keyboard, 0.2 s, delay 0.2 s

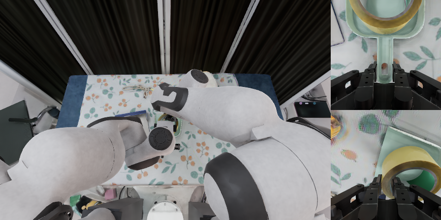R -20 821 326, -37 93 -7, 17 -1 -98, 17. L -26 834 170, 1 99 13, 100 0 -9, 23. Camera 871, -3 92 40, 100 3 0

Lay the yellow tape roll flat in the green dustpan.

R> r2 z17 L> x23
